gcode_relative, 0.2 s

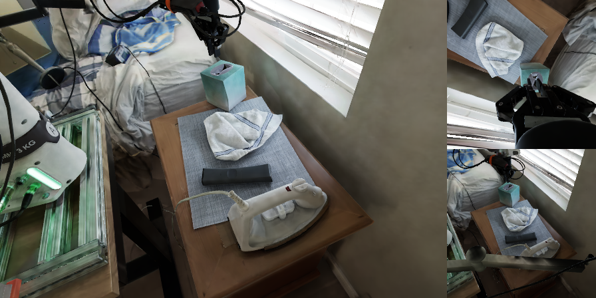R 495 178 221, 1 4 -100, -41 91 3, 20. Camera 295 -491 542, 16 65 -74, 91 -38 -14

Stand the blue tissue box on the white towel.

G91 G1 X4.6 Y11.3 Z-7.3 A-0.4 B0.2 C0.2 S19.5
